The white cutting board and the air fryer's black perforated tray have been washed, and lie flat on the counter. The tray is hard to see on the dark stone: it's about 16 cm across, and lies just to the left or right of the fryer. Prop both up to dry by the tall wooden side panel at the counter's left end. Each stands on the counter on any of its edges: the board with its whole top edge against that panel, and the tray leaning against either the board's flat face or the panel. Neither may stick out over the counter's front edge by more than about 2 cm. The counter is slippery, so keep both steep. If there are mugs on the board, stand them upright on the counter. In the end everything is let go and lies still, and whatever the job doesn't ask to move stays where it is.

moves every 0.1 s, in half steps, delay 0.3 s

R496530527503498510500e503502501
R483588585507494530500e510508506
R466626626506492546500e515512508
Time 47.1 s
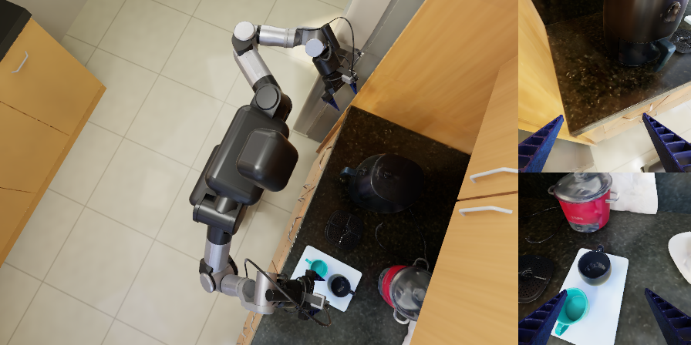C579 R565794192578560484480501402104e467794210 L600791381558557442427503431103e494753428

R466600608503492537500e514510506
R482544552499494516500e505506504
R495510512
hold
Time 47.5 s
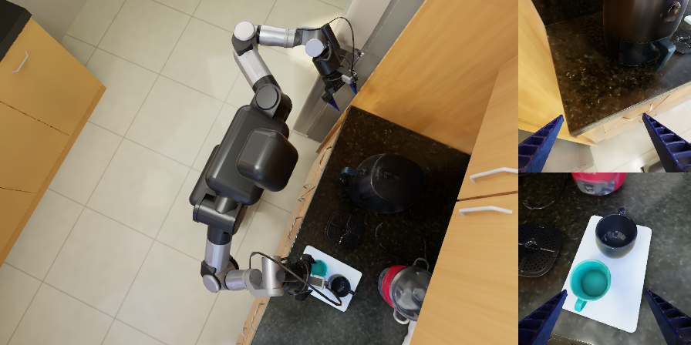C579 R560811208564576489482501402104e469795211 L600791381558557442427503431103e494753428

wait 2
R515516499502500499500e505508506
R546554494e514520518
R567590495e520528526
R552584500e518524522
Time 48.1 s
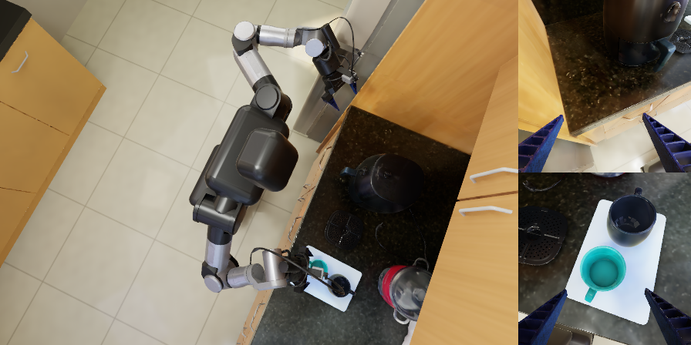C579 R559815212561579490484500401104e470796212 L600791381558557442427503431103e494753428

R522544502e510512511
R506510499
hold
hold
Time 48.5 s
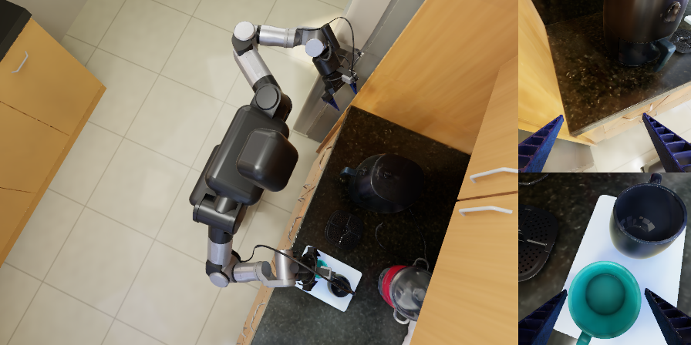C579 R569829211561579490484500401104e472800215 L600791381558557442427503431103e494753428

hold
R502498499498500501460
R502498499498500501460
R500500500500500500472
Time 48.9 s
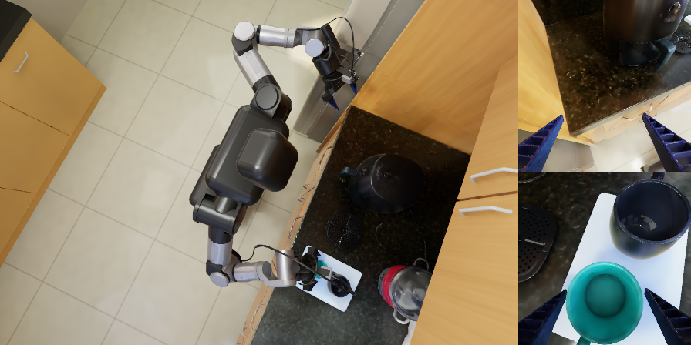C579 R569829211561579490484500401104e473800216 L600791381558557442427503431103e494753428

R498502501500500500491
R497502499500500500493
R498500501500500500493
R500500500500500500493
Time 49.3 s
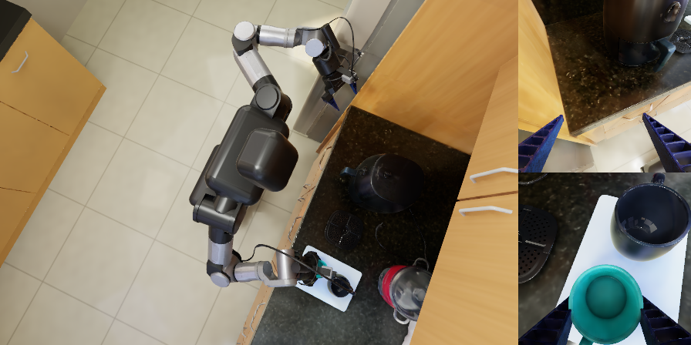C579 R570829211561579490484500401070e473800216 L600791381558557442427503431103e494753428

R500486500
R500472500
R499462494
R498460488e499466467
R500474491e495470473
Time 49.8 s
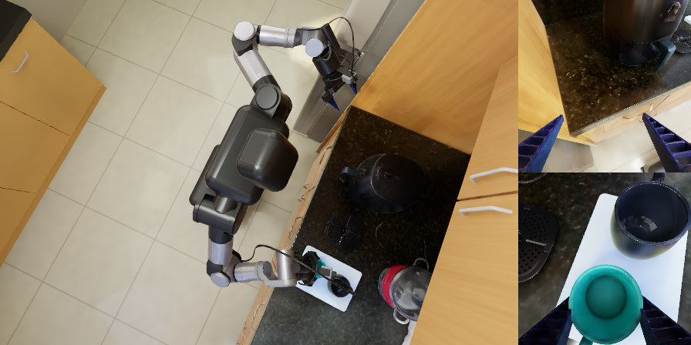C579 R569828211560579490484500401069e473800215 L600791381558557442427503431103e494753428

R503488496
R502498504
R503496501
R503496501
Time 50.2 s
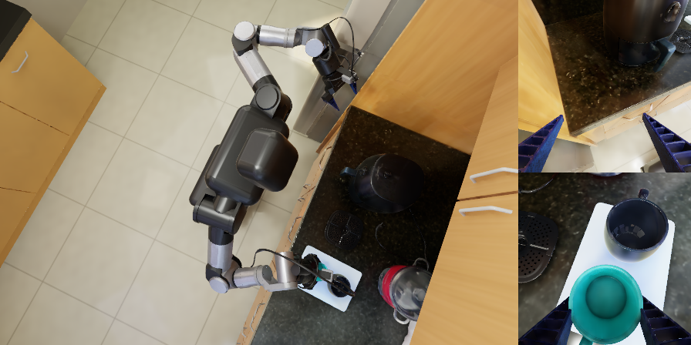C579 R568822210560579490483500401069e473795211 L600791381558557442427503431103e494753428

R503496501
hold
R480506431498528501490e485496497
R424514305495576503490e452488494
R394514278493586504490e443486494
R432508382495546503504e470492498
R483504475498510501500
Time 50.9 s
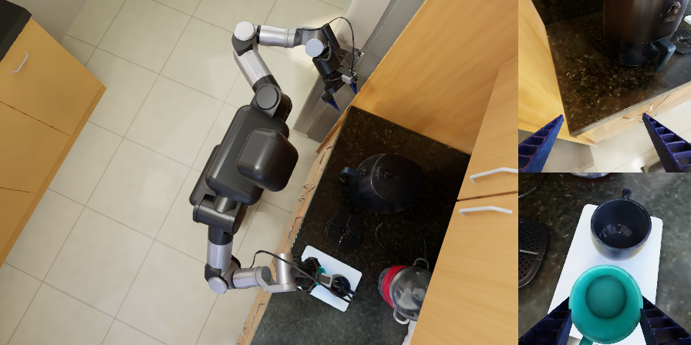C579 R565823199558579480468499405069e472795210 L600791381558557442427503431103e494753428

hold
R500502500500500500490
hold
R477514469502516499504e489504506
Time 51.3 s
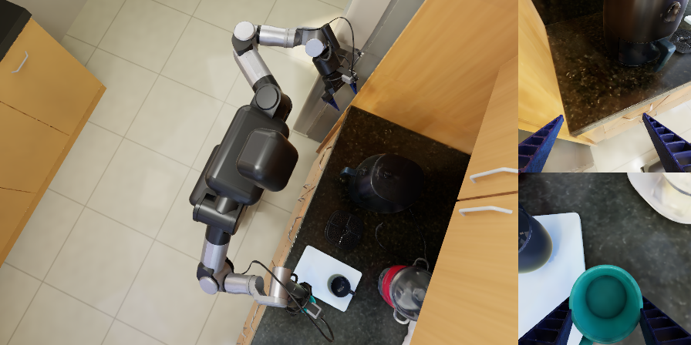C579 R555824178549578462443496418069e465793210 L600791381558557442427503431103e494753428

R433538415507544496500e470512516
R418546403507550496500e465514520
R451528449504526498500e481508512
R488506490
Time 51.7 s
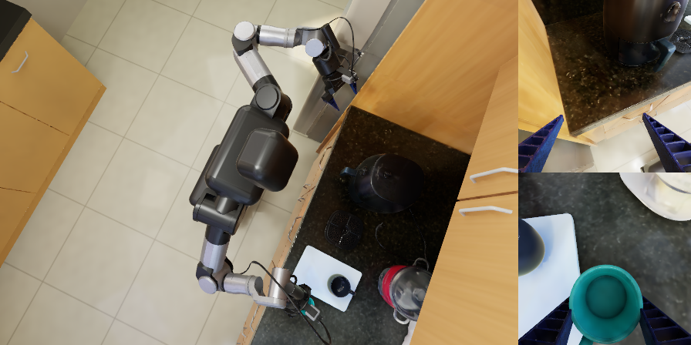C579 R551826173546578459436498423069e464794211 L600791381558557442427503431103e494753428

R500500500500500500490
hold
R500500500500500500504
R500504500
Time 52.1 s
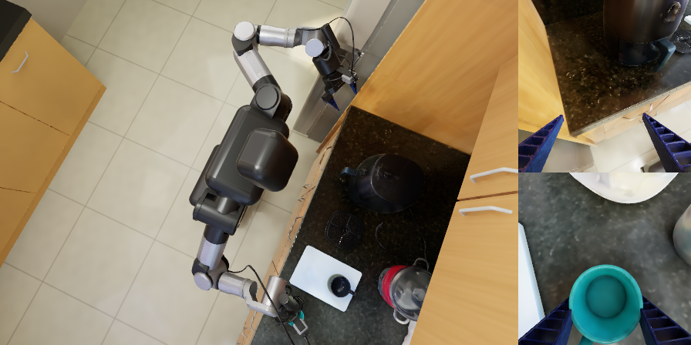C579 R543830163540579453424500435069e460795213 L600791381558557442427503431103e494753428

R500508500
R500510500
R498512501501500502490
R498512501
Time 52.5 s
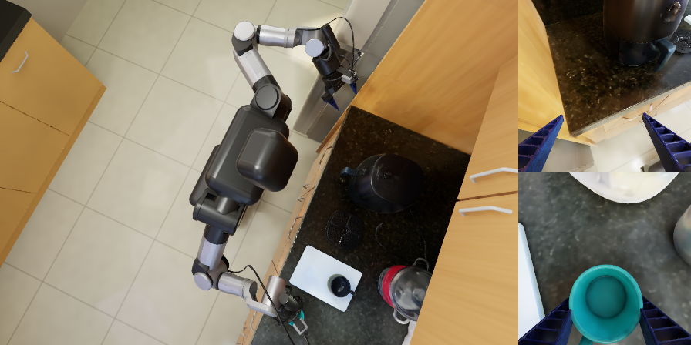C579 R543830163540579453424500435069e460795213 L600791381558557442427503431103e494753428

R500510500500500500504
R500510500
R497512499
R500500500
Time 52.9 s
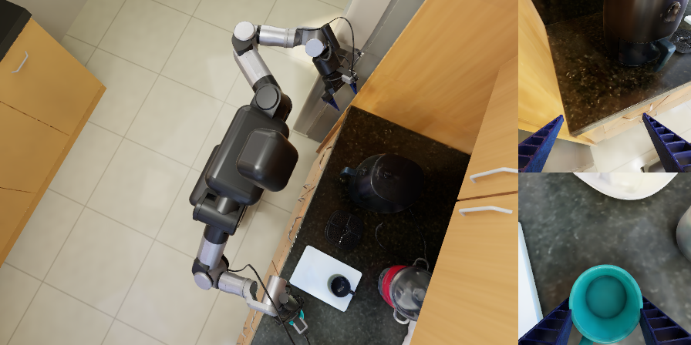C579 R543832163540579453424500435069e460796213 L600791381558557442427503431103e494753428

R500500500500500500490
hold
R500502500500500500504
hold
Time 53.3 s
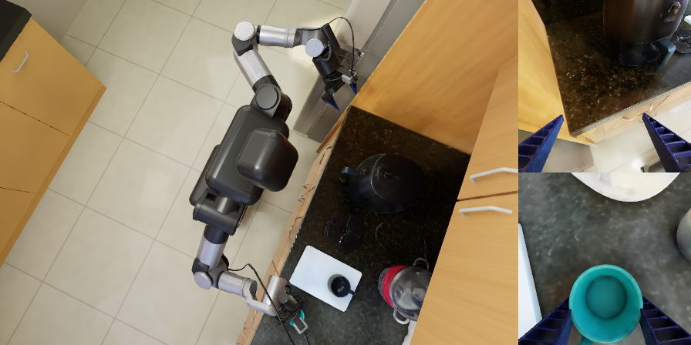C579 R544832163541578453424500435069e460796214 L600791381558557442427503431103e494753428

R500502500500500500535
R500502500500500500535
R500500500500500500523
hold
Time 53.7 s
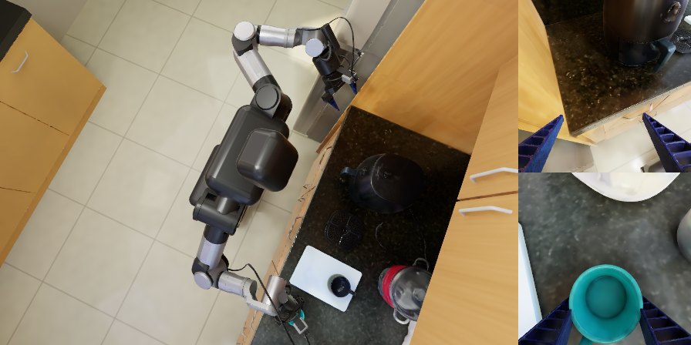C579 R544832163541578453424500435075e460796214 L600791381558557442427503431103e494753428

hold
hold
hold
R490476512
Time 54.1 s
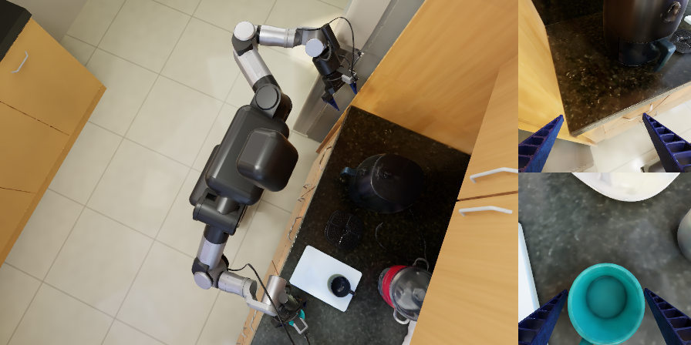C579 R544832163541578453424500435103e459796214 L600791381558557442427503431103e494753428

R478452523
R475418526
R478402527
R491432514e490458472
R499474503e487472484
hold
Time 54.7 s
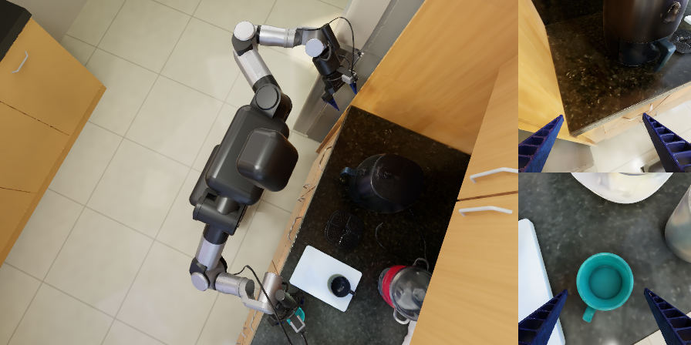C579 R539822168540579453424500435103e458793212 L600791381558557442427503431103e494753428

hold
hold
R514500509500496500500e505498497
R545498522501486497500e519490488
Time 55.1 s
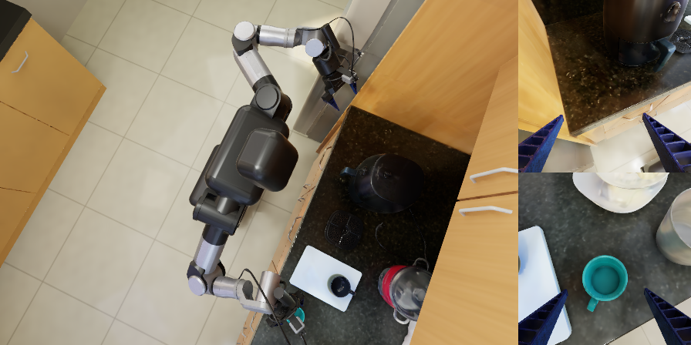C579 R538816169541578452424500435103e457789208 L600791381558557442427503431103e494753428

R583492543501474497500e535478477
R607488559501466497500e550466467
R617486574501460497500e559456465
R609490576500460500500e559448465
R596492572498464501500e558440468
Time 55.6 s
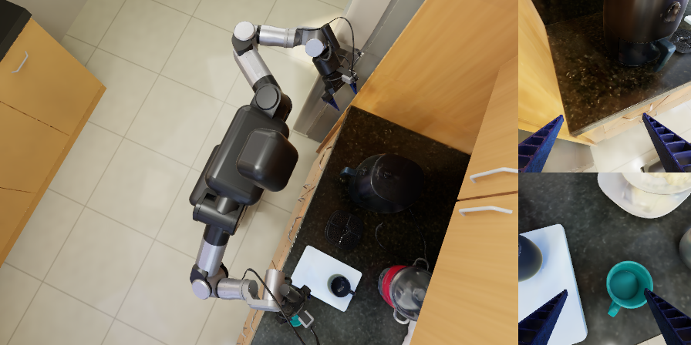C579 R550815175548578459433502426103e462785205 L600791381558557442427503431103e494753428

R578494559499470503500e551438473
R557496545497476504500e542440481
R541496526497484504500e533446485
R526498516497490504500e522456491
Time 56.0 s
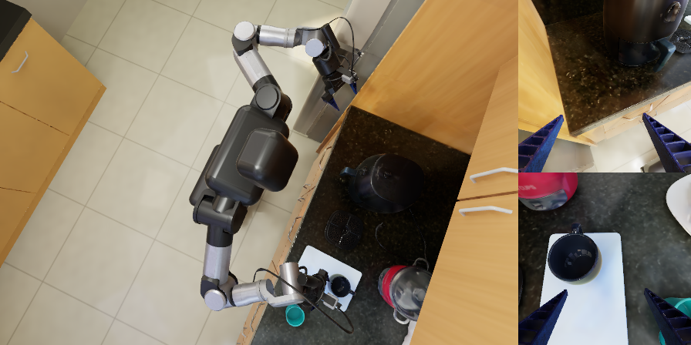C579 R572814191557578474456502410103e473775199 L600791381558557442427503431103e494753428

R513496504e512474494
R504498500e504490498
hold
hold
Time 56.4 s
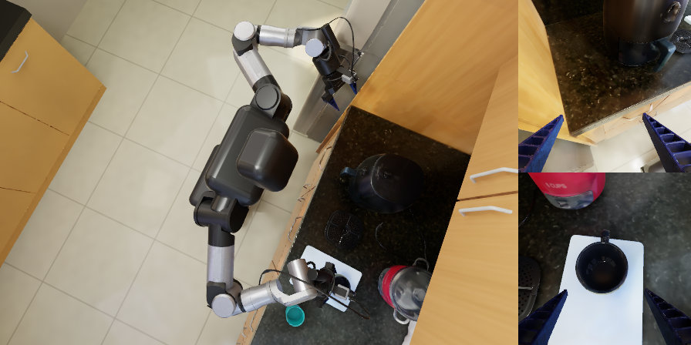C579 R579813197558579479466500406103e479766196 L600791381558557442427503431103e494753428

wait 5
R515516494e511512503
R546554485502500499500e533536512
R563590483e550556522
R548584489501500502500e542546521
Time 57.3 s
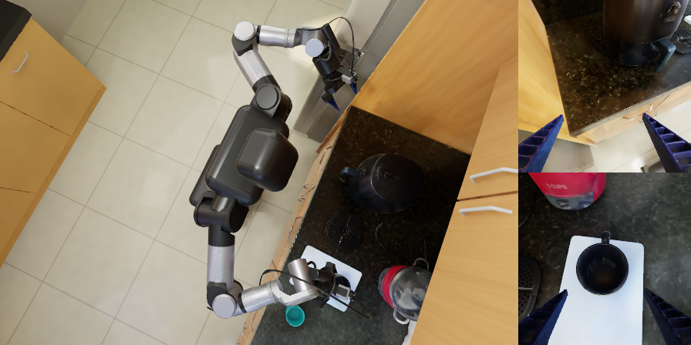C579 R580813196558579479466500406103e480765196 L600791381558557442427503431103e494753428

R521542496e522520511
R505508497
hold
hold
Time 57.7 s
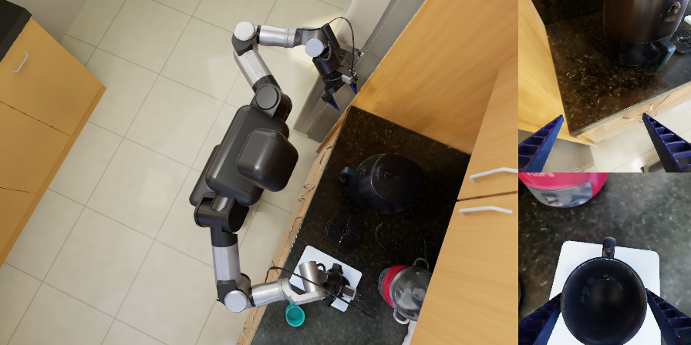C579 R590827194558579480466501406103e487773199 L600791381558557442427503431103e494753428

hold
R502500499498500501469
R502500499498500501469
R501500502500500500482
R498502501500500500491
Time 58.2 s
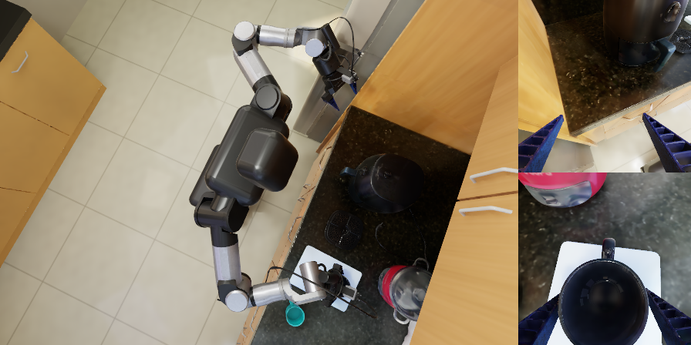C579 R590828193558579479466500406096e488773199 L600791381558557442427503431103e494753428

R498500501500500500491
R498500501500500500491
R500486500
R500472500
R499462494
R501454488
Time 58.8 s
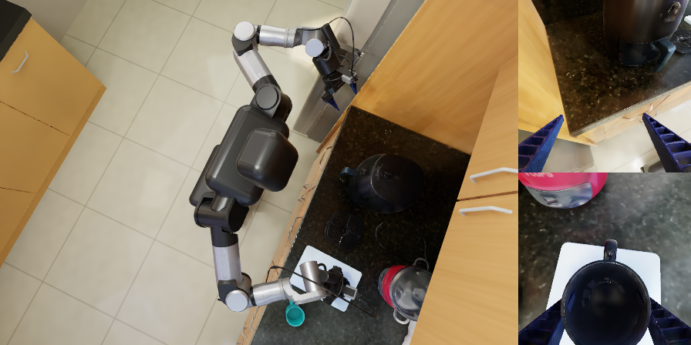C579 R590827194558579479466500406082e488773199 L600791381558557442427503431103e494753428

R502470490
R504484495
R504492498
R504492498
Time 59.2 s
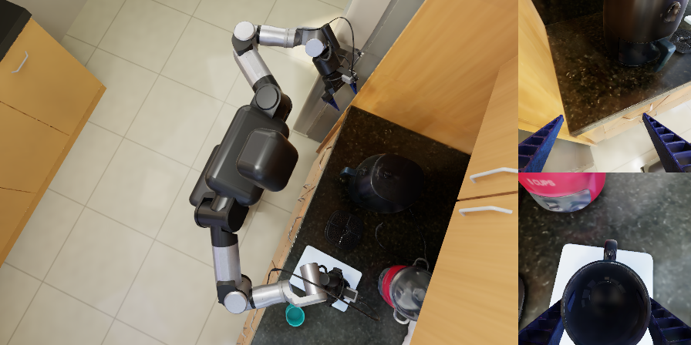C579 R589822193557579479466500406082e487770198 L600791381558557442427503431103e494753428

R504494498
R504492498
R504494498
R502496499
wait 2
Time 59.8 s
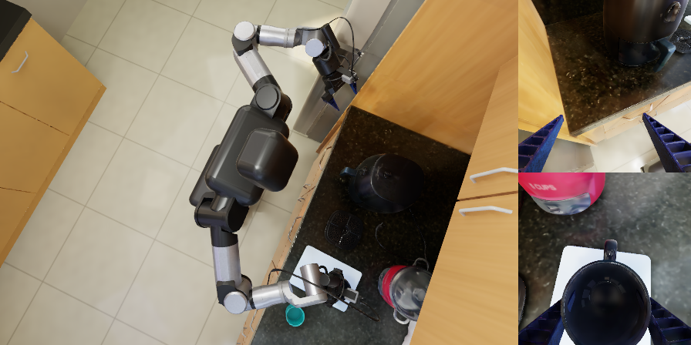C579 R589821192558579479466500406082e487770198 L600791381558557442427503431103e494753428

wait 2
R502496490500502500490e501504502
R505492461498510496490e504518507
R503490424496520493490e502536512
R486498395496530493490e498550519
R461514376498538496490e497558524
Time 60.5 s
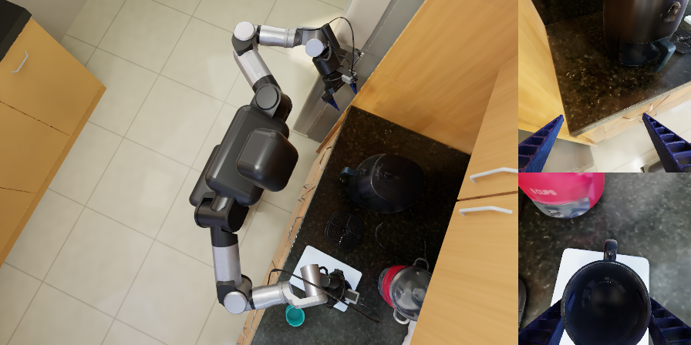C579 R590820190559578478465500406082e488771199 L600791381558557442427503431103e494753428

R433536375504542503490e494558528
R415552389507540505490e491554527
R416556415508534507490e490544523
R439544453508522507490e492526515
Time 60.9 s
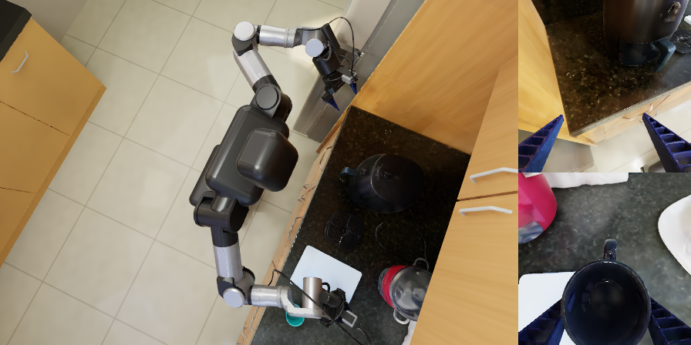C579 R586820168555575463446499416082e487780202 L600791381558557442427503431103e494753428

R474520484504508503490e498510505
R494506497
hold
hold
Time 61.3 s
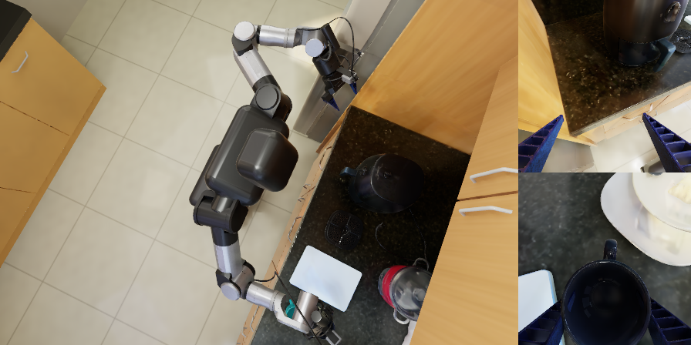C579 R572828153544579457430500428082e486788206 L600791381558557442427503431103e494753428

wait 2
R501506502
R501510502
R500510500
R498510501
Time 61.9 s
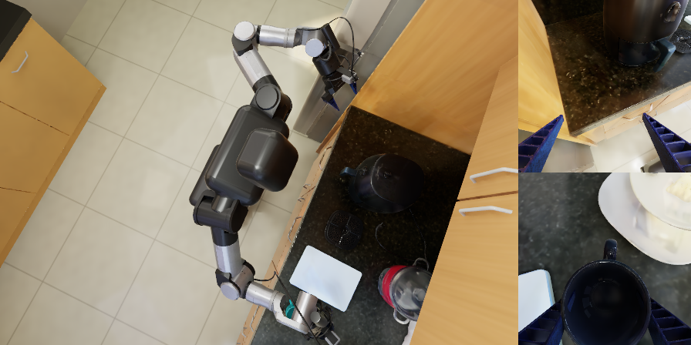C579 R571829153544579457430500429082e486788206 L600791381558557442427503431103e494753428

R498510501
R499512503
R501512502
R498512501
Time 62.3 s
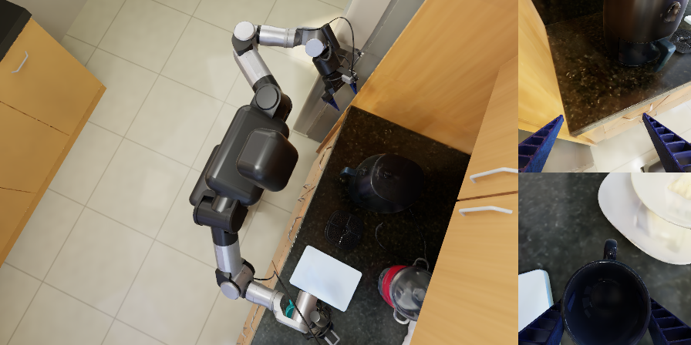C579 R571830153544579457430500429082e486789207 L600791381558557442427503431103e494753428

R500500500
R500500500500500500490
hold
hold
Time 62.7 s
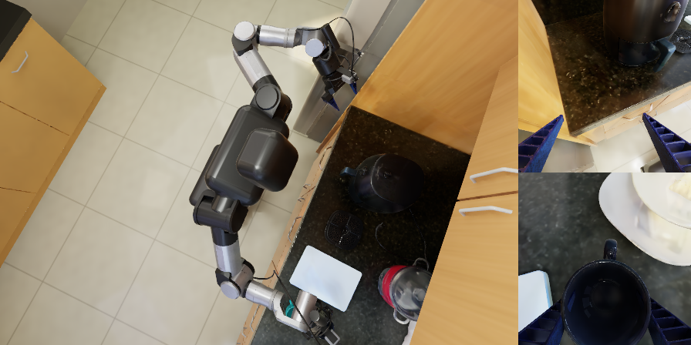C579 R572831153545578456430500429082e485789207 L600791381558557442427503431103e494753428

R498502501500500500522
R498502501500500500522
R498502501500500500515
hold
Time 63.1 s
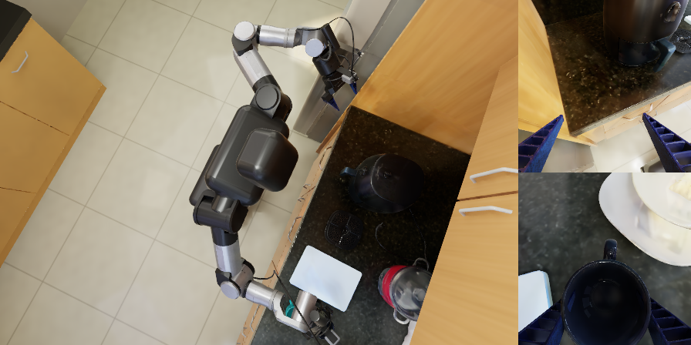C579 R572831153545578456430500428085e485789207 L600791381558557442427503431103e494753428

hold
hold
hold
R489476510
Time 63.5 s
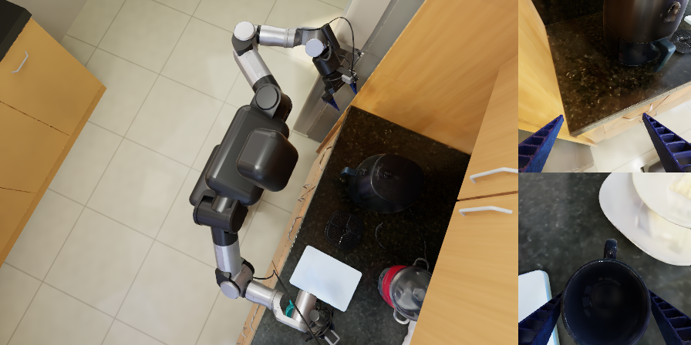C579 R572831153545578456430500428102e485789207 L600791381558557442427503431103e494753428

R480452522
R474420525
R474404527
R487436514
R500478504
hold
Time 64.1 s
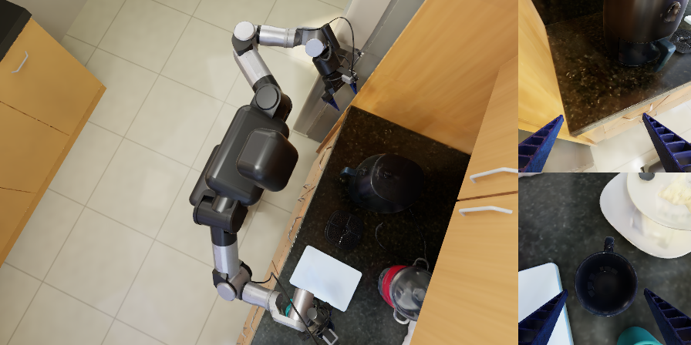C579 R567820157545578456430500429102e482787205 L600791381558557442427503431103e494753428

hold
R513504507503498501500e514498502
R549506520505492502500e543496505
R588506535506484503500e578490511
R610500547504480503500e592484517
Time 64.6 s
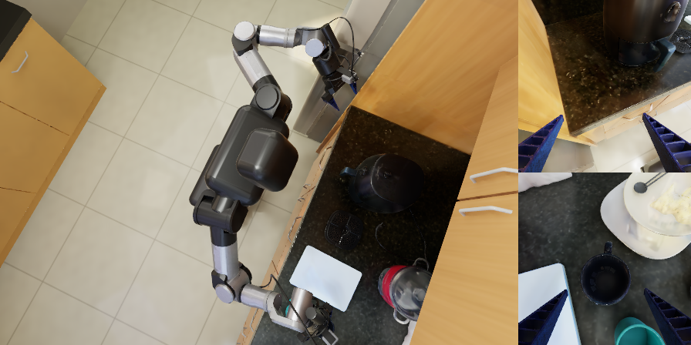C579 R567814158545578456430500428102e484785204 L600791381558557442427503431103e494753428

R605494549504482503500e586478518
R569492537502488504500e559482514
R530494514e526492507
R505500502
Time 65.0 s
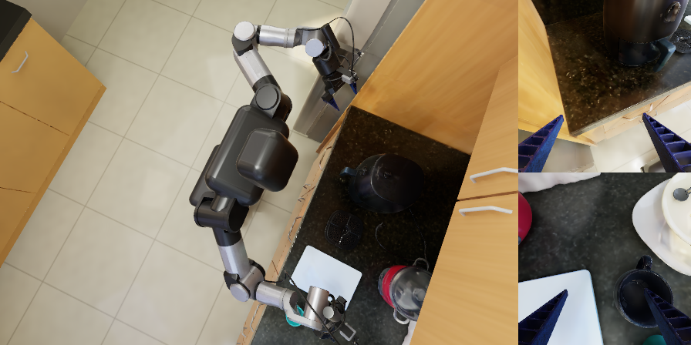C579 R584815166548580464438501421102e496783206 L600791381558557442427503431103e494753428

hold
hold
hold
R507508505e504500503
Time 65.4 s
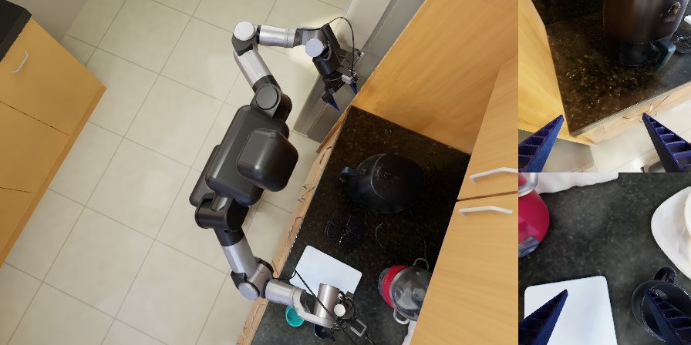C579 R590814169549580466441501419102e503781208 L600791381558557442427503431103e494753428

R526522516504496503500e518498509
R550538531507492505500e539492518
R565550543510490506500e554486526
R570558552509488509500e562480533
R567558551507488510500e564474537
R559550548503490510500e562472538
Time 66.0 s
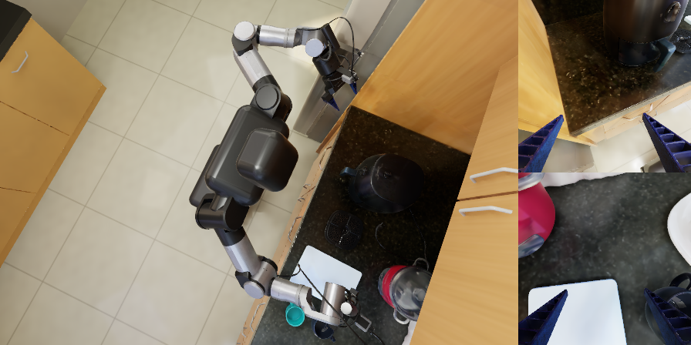C579 R597819173548583470444502417102e508779211 L600791381558557442427503431103e494753428

R545540540500492509500e553472538
R531528529499494507500e541476531
R517516516498496505500e525482518
R507506505e511492508
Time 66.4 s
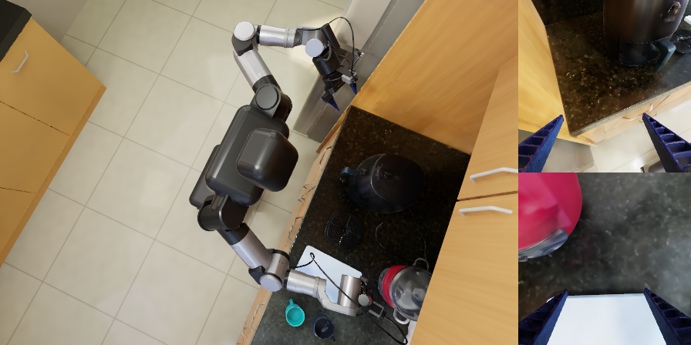C579 R610830183545586477451502413102e520775217 L600791381558557442427503431103e494753428

hold
hold
hold
hold
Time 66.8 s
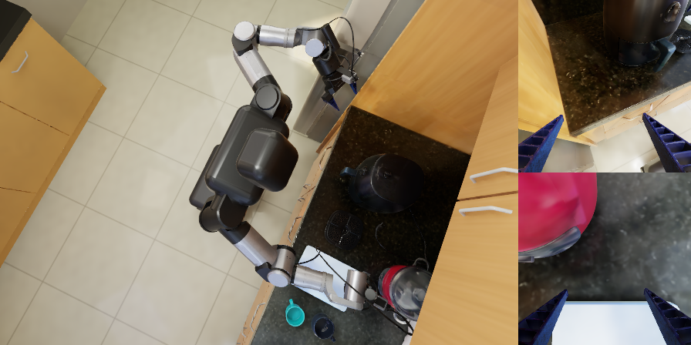C579 R614833186542588477453500412102e525772221 L600791381558557442427503431103e494753428

R502510499502500499472
R503522496500500500472
R497524499500500500484
R496520502
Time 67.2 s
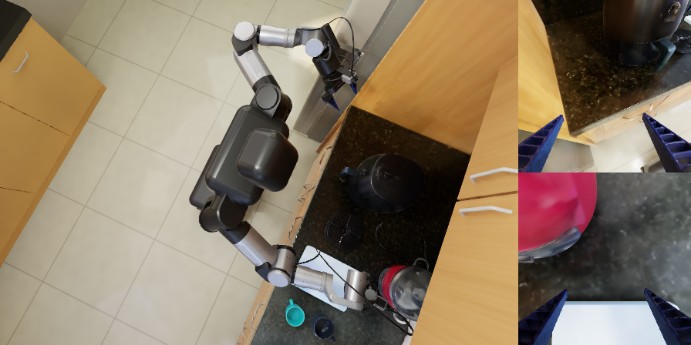C579 R614833185543588477453500412097e525772221 L600791381558557442427503431103e494753428

R485512506
R476506510
R465502523500494500500
R460502536500486500500
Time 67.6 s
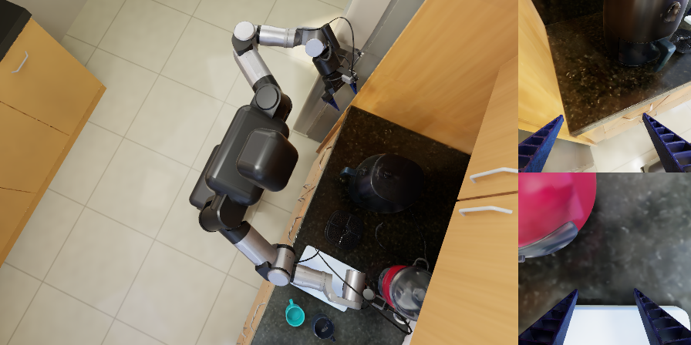C579 R614837186543587478454500411075e524774221 L600791381558557442427503431103e494753428

R457502543501482502500
R455504544501482502500
R452504543501482502500
R450504542501484502500
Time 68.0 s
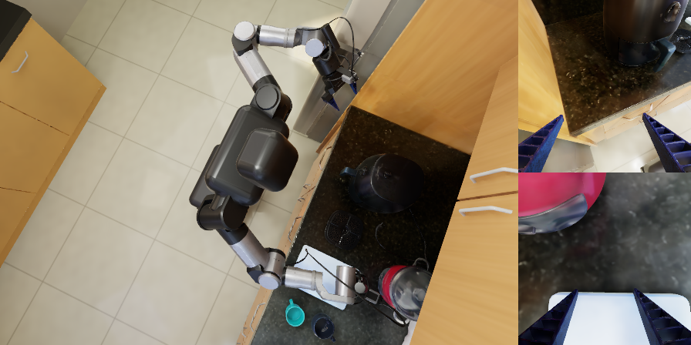C579 R607837191545587480459500409075e516781217 L600791381558557442427503431103e494753428

R444506540499484503500
R442506541498482501500
R439506543501482502500
R438504541501482502500
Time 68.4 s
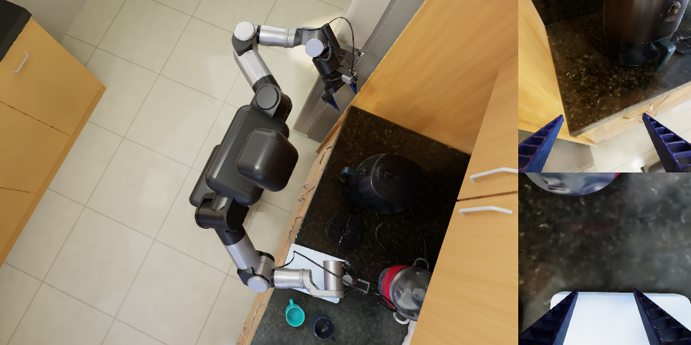C579 R599837200547587486471500404075e506787214 L600791381558557442427503431103e494753428

R435504540501482502500
R433504539501484502500
R454506524499490503500
R466506522499490503500
